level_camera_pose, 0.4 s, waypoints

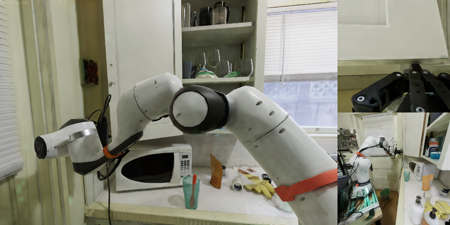R -299 198 797, 25 14 96, -1 99 -14, 0. Camera 569, 0 10 99, 100 2 0
R425550449525514596499599486000

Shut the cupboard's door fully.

R440549431535517592494599484000
